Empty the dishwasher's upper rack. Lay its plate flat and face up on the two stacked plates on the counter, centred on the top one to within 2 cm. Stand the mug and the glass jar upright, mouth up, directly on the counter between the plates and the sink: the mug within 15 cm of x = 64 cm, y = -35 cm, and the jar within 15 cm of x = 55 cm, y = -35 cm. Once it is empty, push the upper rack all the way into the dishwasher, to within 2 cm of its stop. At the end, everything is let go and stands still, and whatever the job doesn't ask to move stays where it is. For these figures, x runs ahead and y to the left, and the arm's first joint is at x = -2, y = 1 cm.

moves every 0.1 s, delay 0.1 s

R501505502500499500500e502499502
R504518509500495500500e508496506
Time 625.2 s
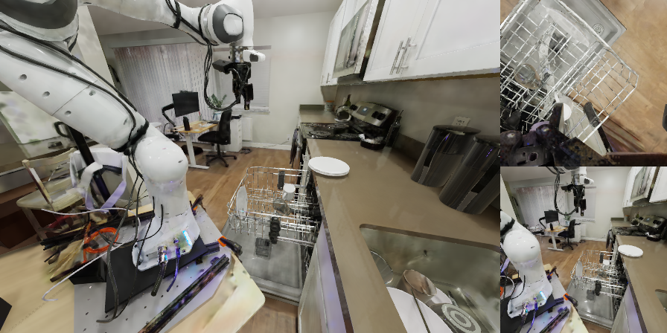C527 R491522439498598521454481586084e410467338

R508538518499489501500e518492513
R512562528499483501500e529488523
R513586535499477502500e540485533
R510606537499473502500e548485541
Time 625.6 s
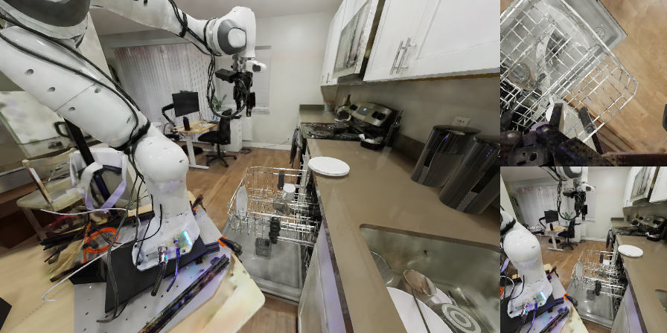C527 R493533443496598519445482582084e415466341

R504620534499470503500e554488548
R496628526499468503500e557492553
R488630516499467503500e556497555
R481626506499468502500e554503556
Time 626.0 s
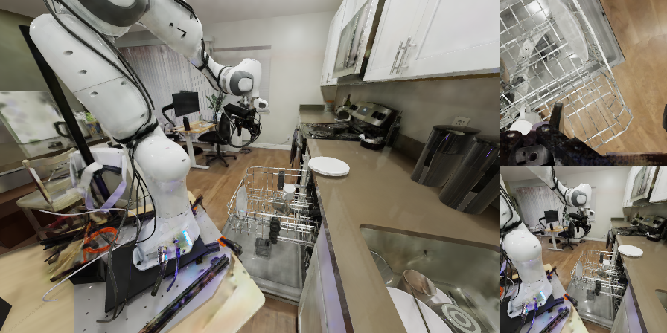C527 R493568451488598514424482563084e429462355

R476618496499469501500e549507554
R473604488500472501500e543511549
R474587484500475501500e536512543
R479566484500480500500e527512534
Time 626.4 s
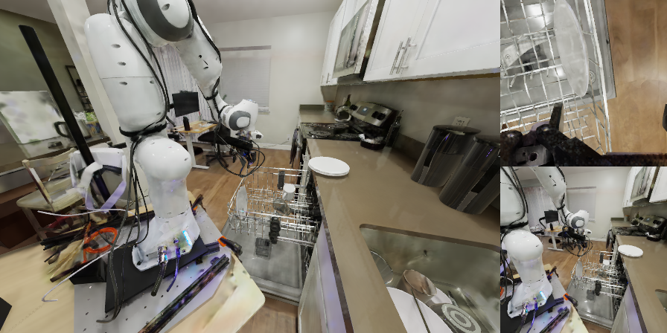C527 R484608448483598505408482535084e444464371

R487543489501486500500e518509523
R494521496502491499500e509505512
R499507501502495499500
R501499503503497499500
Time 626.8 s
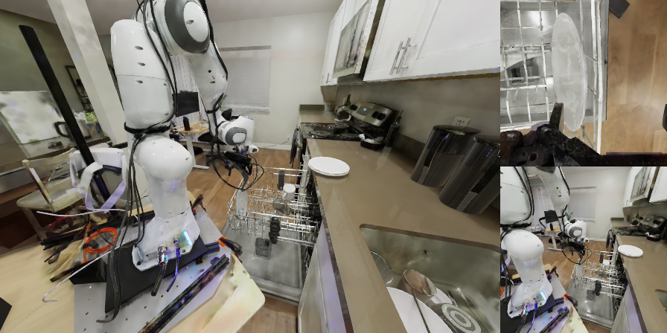C527 R480619444481598502405482525084e449467378

R502497503503498499500
R502497503
R502497503
R501497502
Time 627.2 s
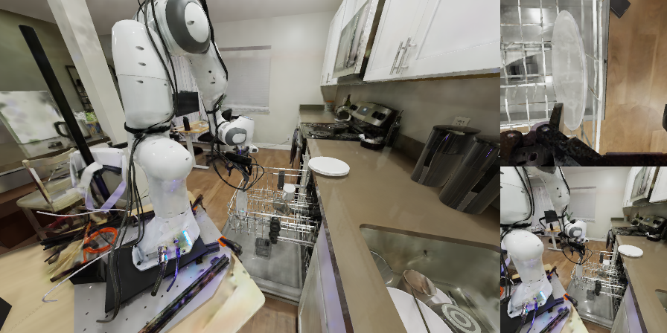C527 R481619445482598503405482523084e449467379

R500498501
R500498499
R500498498
R500498498
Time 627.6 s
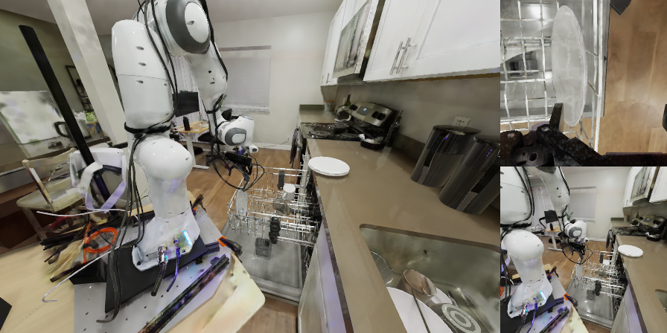C527 R481619446482598504404482522084e449467379

R500498498
R500499498
hold
hold
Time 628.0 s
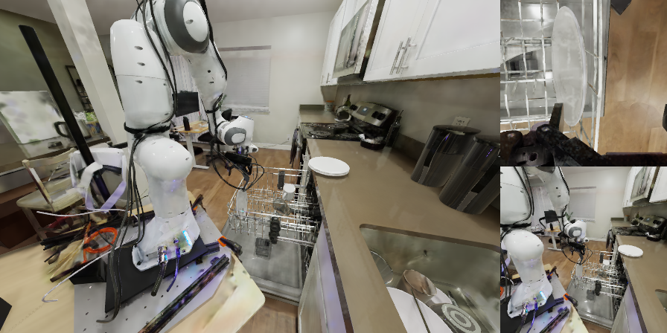C527 R481618445482598504404482522084e449466378

hold
hold
hold
R502511501499501500484
R504522502499501500484
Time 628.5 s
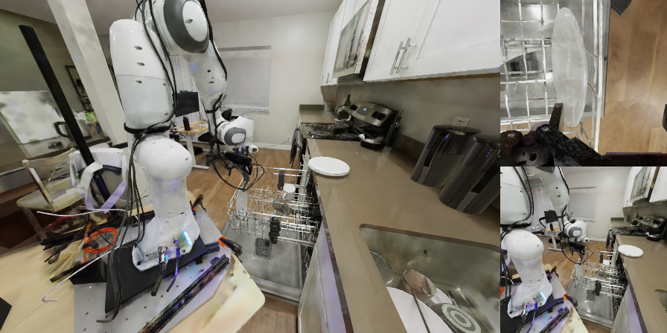C527 R481618445482598504404482523081e449467379

R506535502499501500466
R508546503499501501476
R507550504499500501467
R507550506499500501475
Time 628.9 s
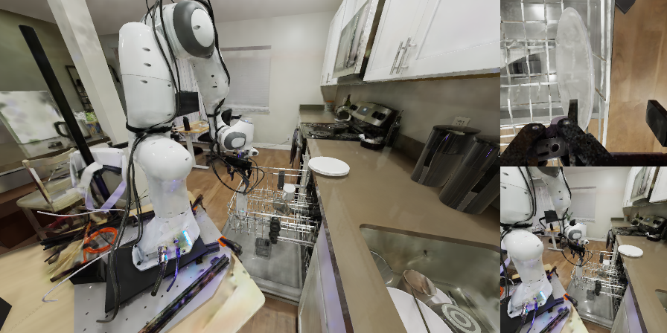C527 R482625444484599504404483523055e453469382

R505545509499500501483
R502539510500500502493
R501534510
R500531509
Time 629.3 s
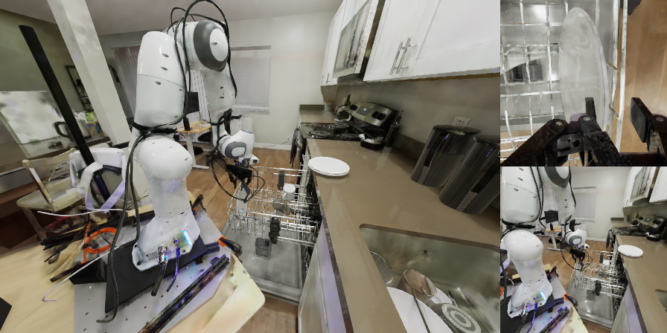C527 R482635444484599504404483523033e460474390

R501526508
R501522508
R501516508
R502512507
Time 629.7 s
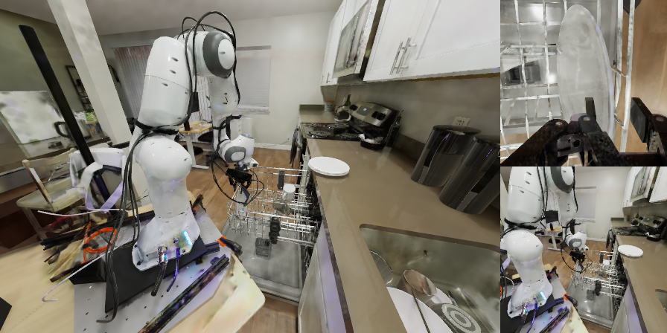C527 R482641444483598504404482523033e463478394

R502509507500500501467
R502508506500500500467
R502508506500500500470
R501508505500500501480
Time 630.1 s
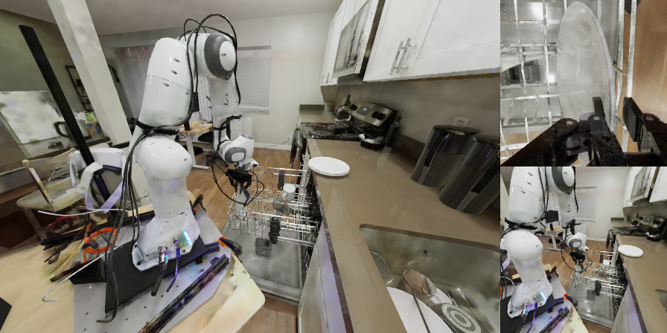C527 R482641445483598504404483523015e464478394

R501508504499500501490
R500508504499500501492
R500508504499500501492
R500508504499500501492
R500508504
R500508504
R500508504
R500508504
R499503504
R498497504
R497488505
R495478505
R493466506
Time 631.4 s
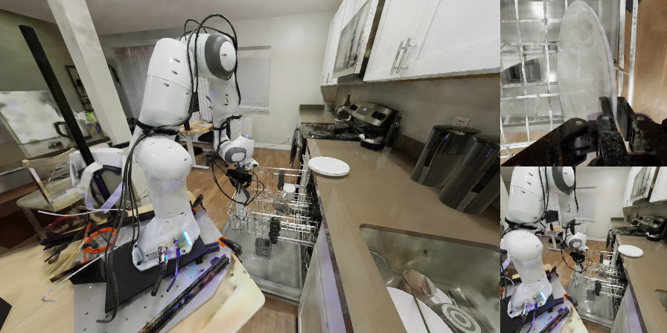C527 R482641445483598504404483523008e464478394

R491454506
R490444505499501499493
R489439501498501497493
R490438496496502493493
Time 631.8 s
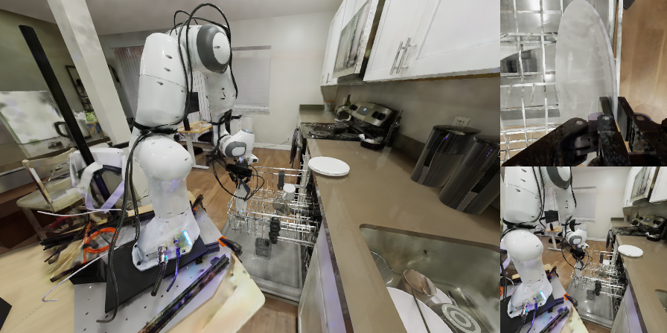C527 R481633448483598505404482522007e459474390

R492439491495502489493
R495439489493502484493
R498439488493503480493
R503438488494504477493
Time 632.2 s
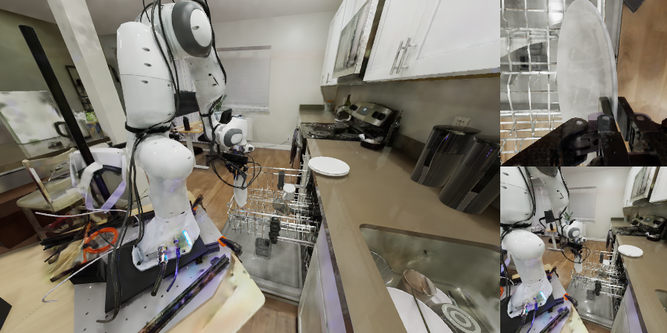C527 R479619450493600502402492521007e448467380

R504439487494504477493
R504440486494504477493
R503440487494504476493
R504444488494504477493
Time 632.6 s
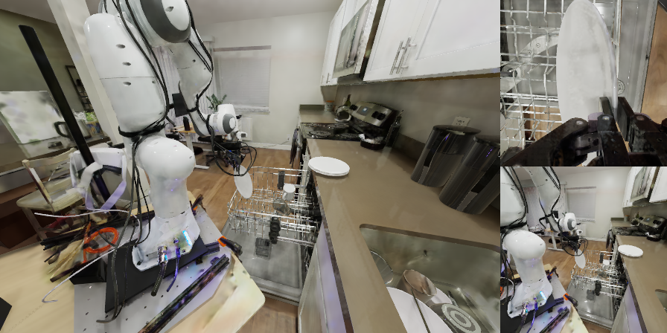C527 R480604449513599497403514520007e438463369

R505447489495504477493
R507456490496504481493
R508464492497503485493
R509474493498503489493
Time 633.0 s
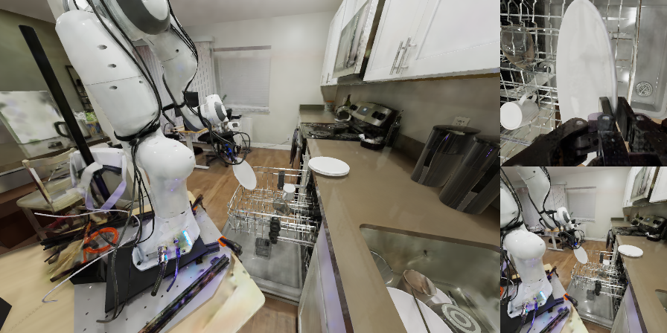C527 R479593448530595492407531520007e431462361

R509481494499503492493
R508485495499503494493
R508487495499503494493
R508487495500503494493
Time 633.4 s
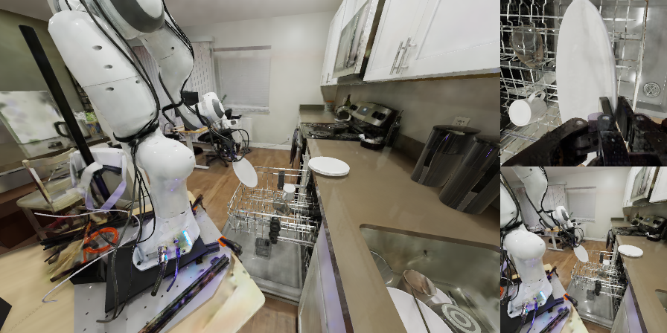C527 R479591447533594492408534519007e429462359

R508487496500503494493
R506487497500503495493
R504490498500502497493
R501494500
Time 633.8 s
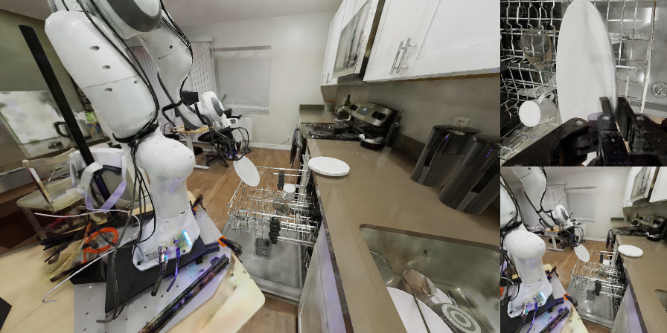C527 R481588446537593491410538522007e428462357

R499498501
R498501501
R499502501
R499502501
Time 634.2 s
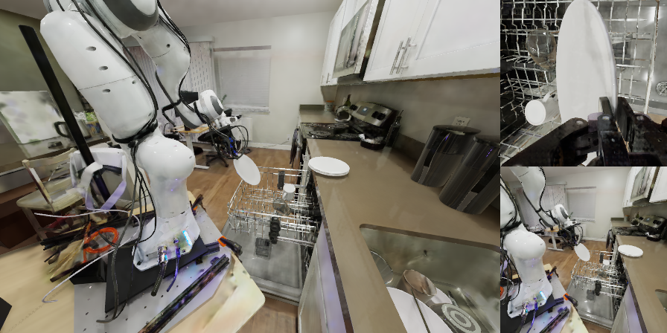C527 R482587446538592491411539522007e427462356

R500502501
R500502501
R500502501
R500502501
R500502501
R500502501
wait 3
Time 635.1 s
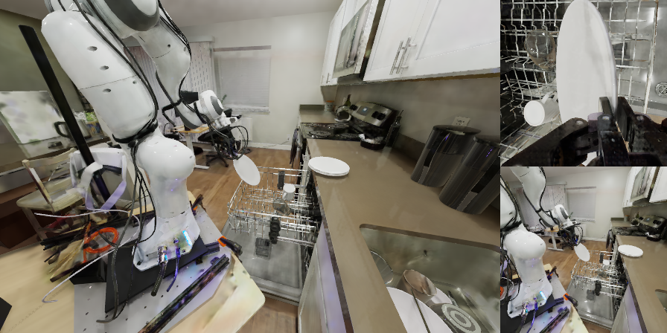C527 R481587446538592491411539522007e427462357

hold
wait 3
R510498500499500497493
R520496500498500495493
R531493500498500492493
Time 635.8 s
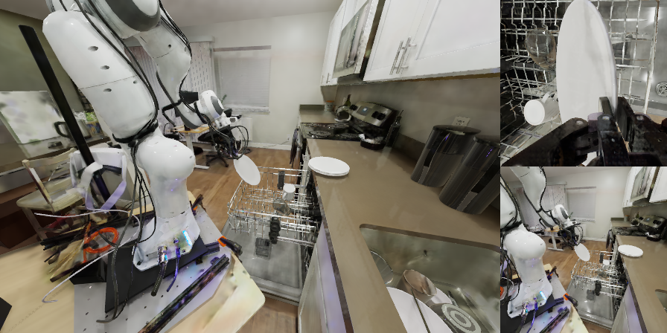C527 R482587446539592490411540521007e428462357

R538493499497501490493
R544492499497501489493
R546492500496501488493
R547492501496501488493
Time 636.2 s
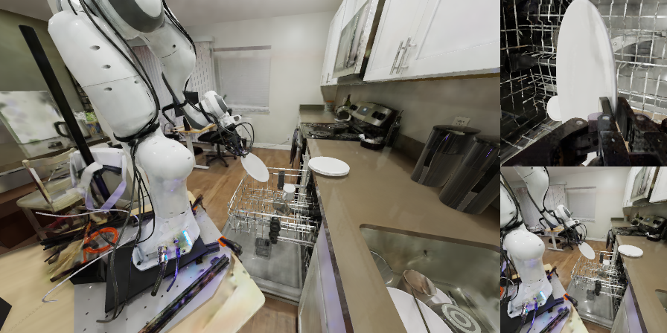C527 R493584446548587489415549520007e429462360

R547492501496501488493
R546492502496500487493
R546492502496500487493
R545492503496500487493
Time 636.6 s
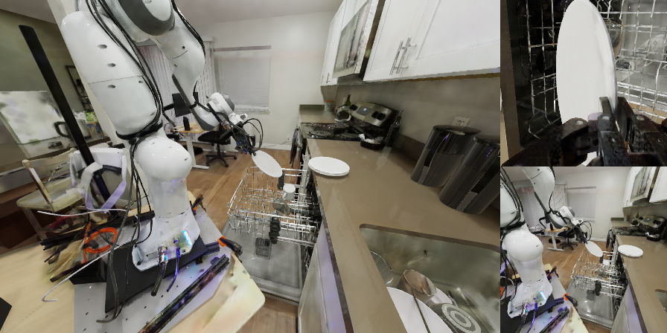C527 R508581446559580486422560518007e433462364

R545493503496500487493
R545493503496500486493
R545494503496500486493
R545495503496500486493
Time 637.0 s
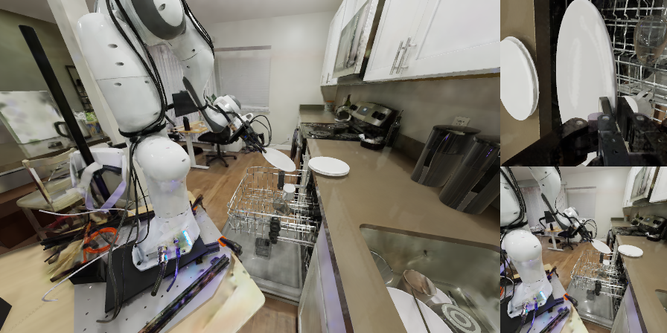C527 R522578447570570483432572515007e438463369

R544496504496500486493
R545497504496500487493
R545498503496500488493
R546500503497500489493
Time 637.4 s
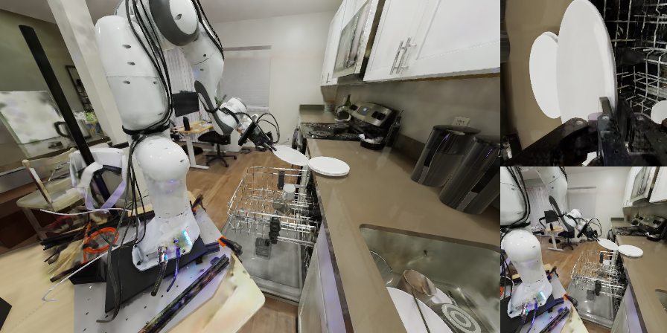C527 R536575447579558480444582511007e445465374

R547502502497500491493
R547504501498500493493
R547505501498499494493
R547506501498499495493
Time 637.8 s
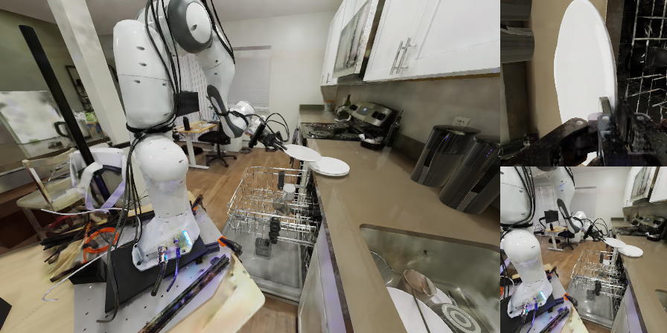C527 R552574447585548479453588509007e453468379

R546506501498499495493
R546506502498500495493
R546506502498500495493
R546507503498500495493
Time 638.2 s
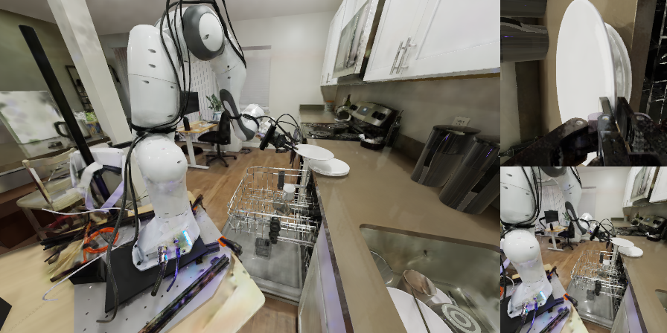C527 R564574447588543478458590507007e459471382

R543507503499499496493
R532507503
R527507503499499498493
R523507504
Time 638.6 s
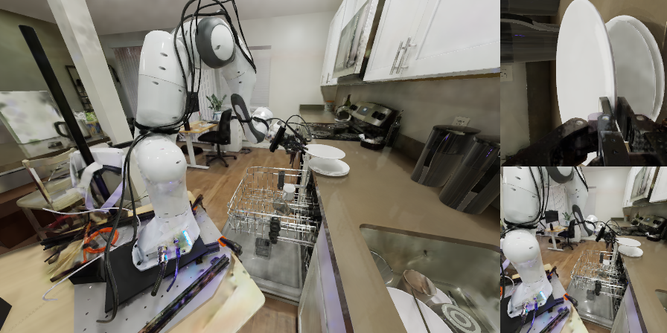C527 R577575447590538477462592506007e466474385

R520506504500499498493
R516506504
R514506503
R511506502500499500493
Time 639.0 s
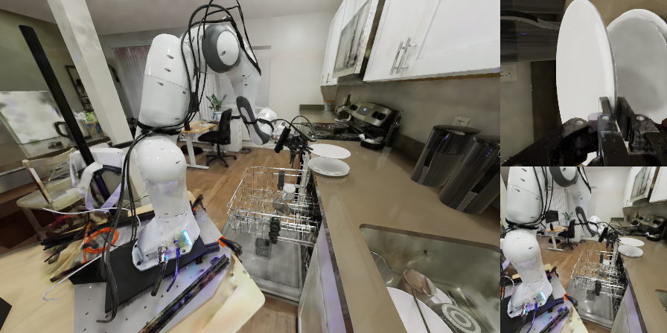C527 R583575447590536477465593506007e469477387

R510506502
R509506502499498500493
R508506502
R507506502
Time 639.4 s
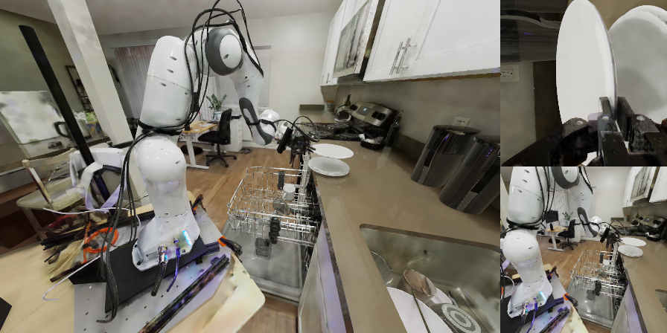C527 R586575447591535477466594506007e471478388

R507506502500498500493
R505506502
R502506502
R500506502
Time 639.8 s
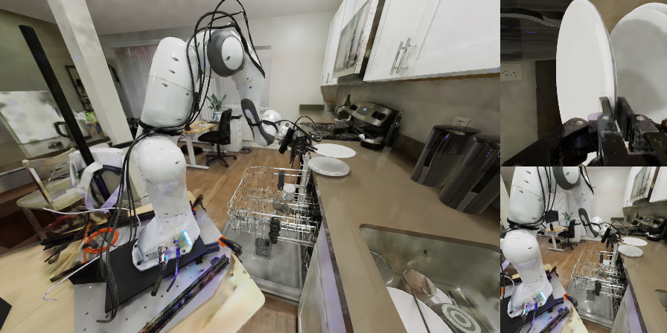C527 R589575447591533477467594505007e472479388

R499506502
R499506502
R499506502
R498506501
R498505501
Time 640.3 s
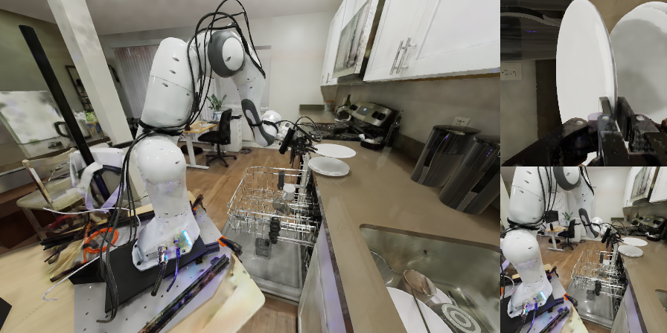C527 R589575448592533477467594505007e472479388

R498503501
R498502501
hold
hold
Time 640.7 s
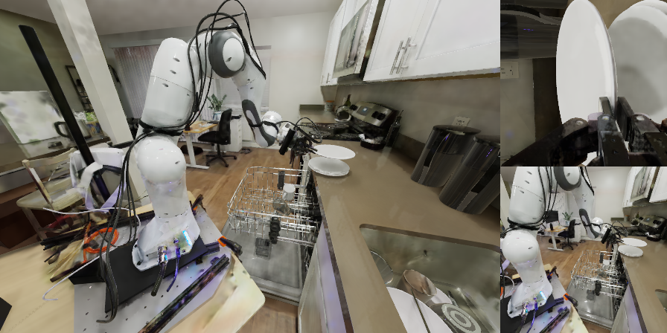C527 R589577448591534478466594505007e473480388

hold
hold
hold
R499499498
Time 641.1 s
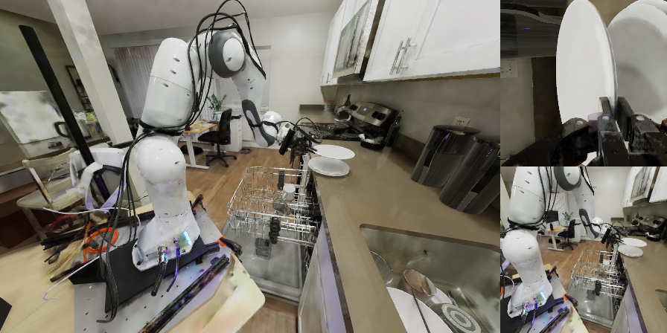C527 R589577448591534478466594505007e473480388

R499499498
R499499498
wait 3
R499498500
R499498500
R502505499
R505513497
R508522496499501499493
R511530495
R512533497
R512532498
